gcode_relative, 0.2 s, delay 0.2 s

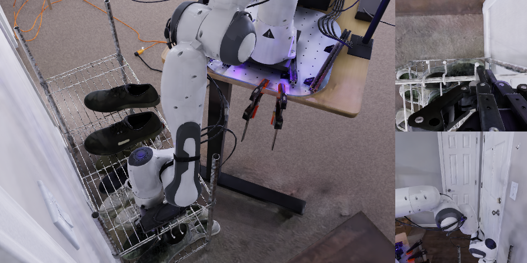R 608 -156 -279, 19 14 -97, 78 -63 6, 5. Camera 947 127 863, -54 -22 -81, -38 93 0

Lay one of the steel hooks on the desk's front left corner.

G91 G1 X2.5 Y1.0 Z47.1 A0.0 B0.0 C0.0 S0.0
